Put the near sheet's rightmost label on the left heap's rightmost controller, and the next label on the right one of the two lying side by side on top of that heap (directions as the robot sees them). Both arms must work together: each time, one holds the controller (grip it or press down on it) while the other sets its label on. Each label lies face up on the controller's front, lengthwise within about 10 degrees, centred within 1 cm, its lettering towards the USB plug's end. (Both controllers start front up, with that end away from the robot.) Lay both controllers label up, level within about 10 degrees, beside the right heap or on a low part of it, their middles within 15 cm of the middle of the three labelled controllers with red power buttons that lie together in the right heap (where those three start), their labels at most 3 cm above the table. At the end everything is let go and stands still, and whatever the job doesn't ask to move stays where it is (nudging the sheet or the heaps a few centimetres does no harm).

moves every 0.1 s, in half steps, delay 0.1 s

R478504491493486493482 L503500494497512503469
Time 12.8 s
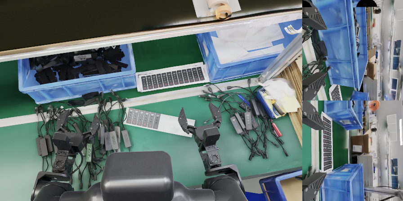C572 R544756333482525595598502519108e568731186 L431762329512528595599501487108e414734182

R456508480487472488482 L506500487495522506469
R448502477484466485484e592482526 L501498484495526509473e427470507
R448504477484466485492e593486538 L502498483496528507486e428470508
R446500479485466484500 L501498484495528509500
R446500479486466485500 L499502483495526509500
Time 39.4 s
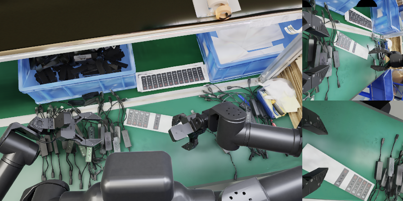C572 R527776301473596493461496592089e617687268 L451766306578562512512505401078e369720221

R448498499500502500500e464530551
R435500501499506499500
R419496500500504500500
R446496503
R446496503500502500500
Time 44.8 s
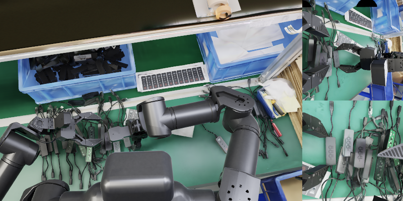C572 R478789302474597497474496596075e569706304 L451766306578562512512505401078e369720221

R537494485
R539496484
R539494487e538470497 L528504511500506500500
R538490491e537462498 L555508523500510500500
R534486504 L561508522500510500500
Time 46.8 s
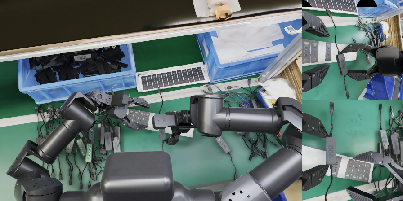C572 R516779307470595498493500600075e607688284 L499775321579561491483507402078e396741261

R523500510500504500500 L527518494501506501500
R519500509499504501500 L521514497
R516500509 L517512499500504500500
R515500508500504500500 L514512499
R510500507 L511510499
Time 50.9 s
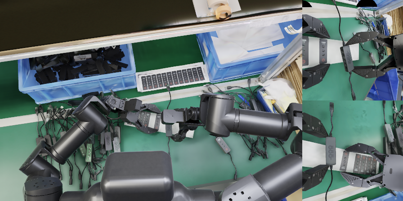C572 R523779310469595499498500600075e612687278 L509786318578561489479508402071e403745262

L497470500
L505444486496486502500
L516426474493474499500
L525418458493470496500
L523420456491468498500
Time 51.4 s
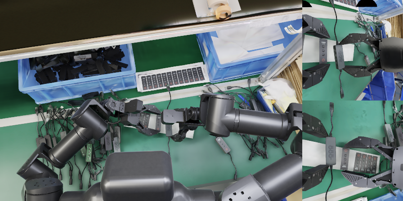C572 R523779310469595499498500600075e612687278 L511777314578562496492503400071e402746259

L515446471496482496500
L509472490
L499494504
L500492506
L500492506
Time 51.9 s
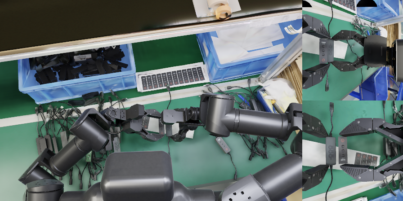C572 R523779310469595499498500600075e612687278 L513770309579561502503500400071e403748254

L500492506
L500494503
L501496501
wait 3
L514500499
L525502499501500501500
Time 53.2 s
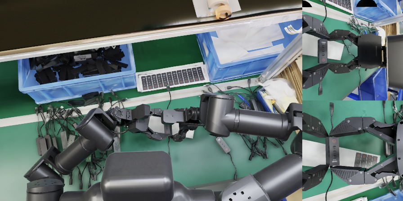C572 R523779310469595499498500600075e612687278 L519769310579561504503502400071e407749256

L510518498
L510518498
L505514497
L503510497
L500506497
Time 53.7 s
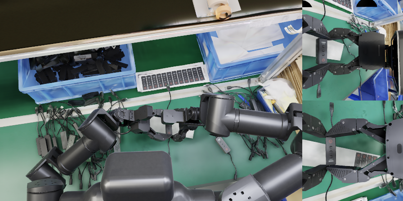C572 R523779310469595499498500600075e612687278 L521771310579561504503502400071e408750256

L500506497
L500506497
L500504497
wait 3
L500502500500500500514
L500502500500500500507
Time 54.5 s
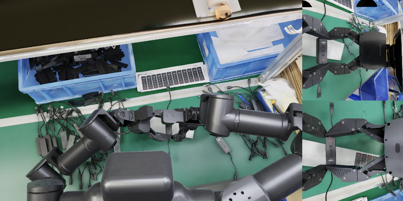C572 R523779310469595499498500600075e612687278 L521772310579561504503502400072e408750256

hold
hold
hold
hold
L482476500
L466452499
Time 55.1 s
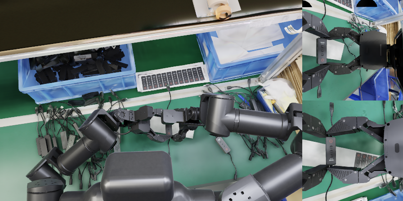C572 R523779310469595499498500600075e612687278 L520772309579561503503502400078e408749256

L460440502
R531500498500492500500 L460438502
R561500498500486500500 L458438502
R572502495500486497500 L459440504
R570500493500486497500 L478464504
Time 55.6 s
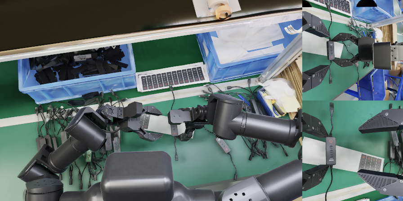C572 R530779310469595497491500600075e616685271 L511759309579561503503501400078e403747257

R570500493501484499500 L493486502
R571502496501488499500
R571502496500488497500
R575500497501484496500
R571500499503486497500
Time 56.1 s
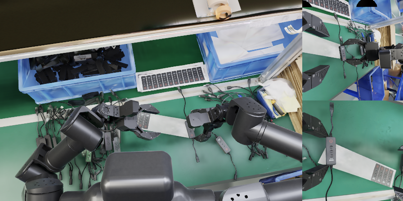C572 R547779309472596494476500597075e622683255 L509756309579561504503502400078e402746258

R571502499501488499500
R575502497500486497500
R572502498500486497500
R571502499501486499500
R574500499501486499500
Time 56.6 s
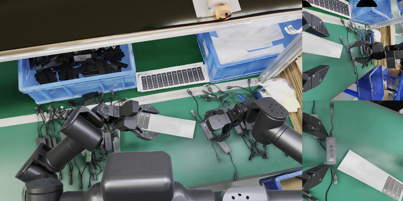C572 R565779308475596491463499593075e624682245 L509755309579561504503502400078e401746258

R574500499500488497500
R565508499500488497500
R557516500501488499500
R550518499501490499500
R535514500500494497500
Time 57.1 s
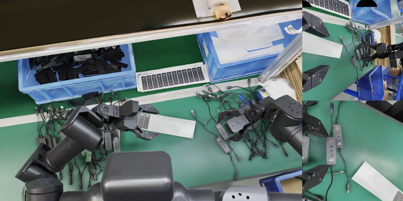C572 R580781308477597489451499587075e625682241 L509755309579561504503502400078e401746258

R517518499
R501524499
R497524497
R499520499
R499516499
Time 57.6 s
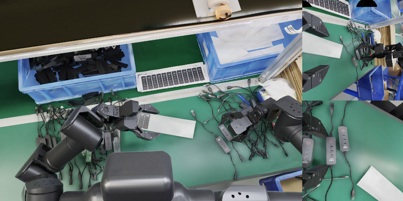C572 R584785307479597488450499587075e625682243 L509755309579561504503502400078e401746258

R499516499
R497516500
R497516500
R497510500
R499504499
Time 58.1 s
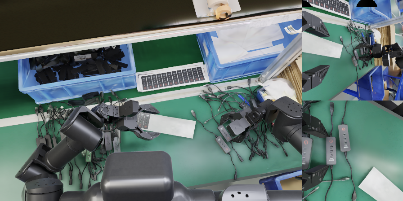C572 R584789307479597488450499587075e625683244 L509755309579561504503502400078e401746258

hold
hold
hold
R497502500500498500515
R497502500500498500515
R499500501500500500512
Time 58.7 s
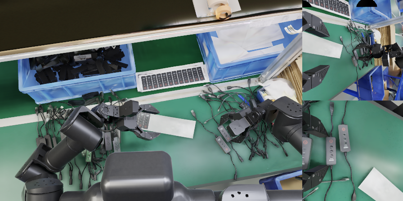C572 R584789307479597488449500586080e624683245 L509755309579561504503502400078e401746258

R500500500500500500505
hold
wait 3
R506464503
R510426507
R512404516
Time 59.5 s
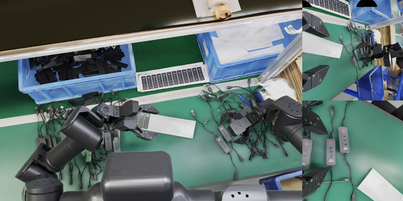C572 R585785307479597487449501586089e625682244 L509755309579561504503502400078e401746258

R511404515
R506442511
R502478507
hold
hold
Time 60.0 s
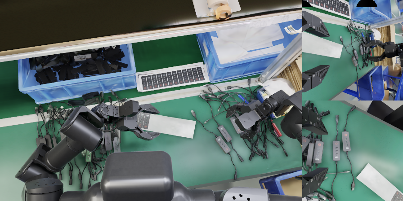C572 R587771309479597488449500586089e625681238 L509755309579561504503502400078e401746258

hold
hold
hold
hold
hold
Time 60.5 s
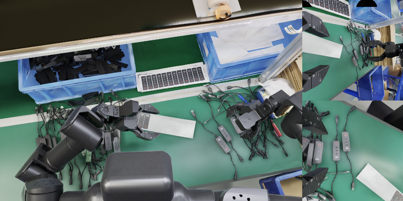C572 R587771309479597488449500586089e625681238 L509755309579561504503502400078e401746258

hold
hold
hold
hold
hold
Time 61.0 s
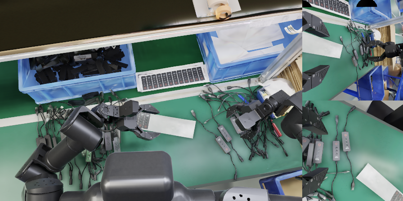C572 R587771309479597488449500586089e625681238 L509755309579561504503502400078e401746258

done
